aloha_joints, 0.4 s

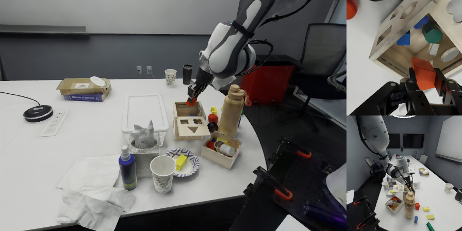R joints -23 32 12 -129 -9 179 -8, 604 -85 196, 33 3 -94, -4 100 1, 31. Camera 160 535 605, 56 -62 -56, -72 -69 4
[-0.401, 0.554, 0.212, -2.257, -0.154, 3.128, -0.144, 0.35]

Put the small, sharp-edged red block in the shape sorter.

[-0.360, 0.502, 0.181, -2.346, -0.152, 3.205, -0.115, 0.00]
